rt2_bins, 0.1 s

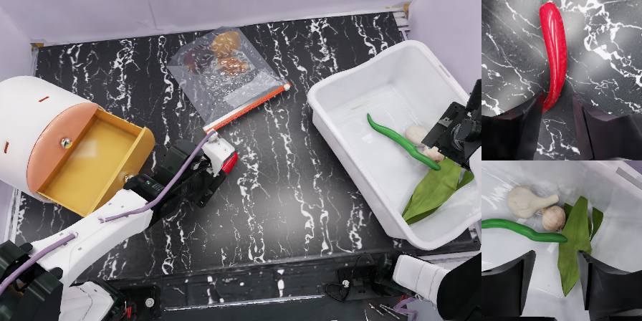R 259 -468 128, 32 -45 -83, -71 -70 11, 58. L 257 83 41, 40 -45 -80, -74 -67 1, 41. Camera 17 10 825, 35 -2 -94, -9 -100 -1

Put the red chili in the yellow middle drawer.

0 128 127 127 126 134 143 76 130 126 123 128 128 127 135
